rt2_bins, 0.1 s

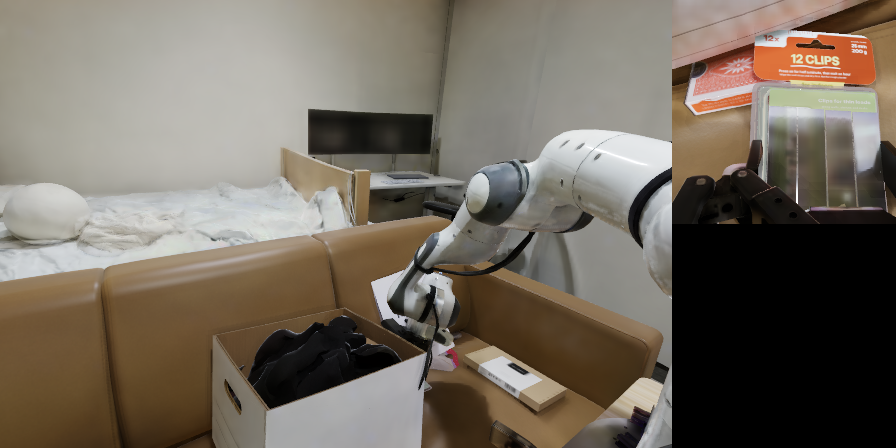R 559 -148 26, -3 35 -94, 94 -31 -14, 81. Camera 0 465 736, 80 -53 -27, -54 -84 3

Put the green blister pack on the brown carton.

0 121 123 139 128 128 117 136
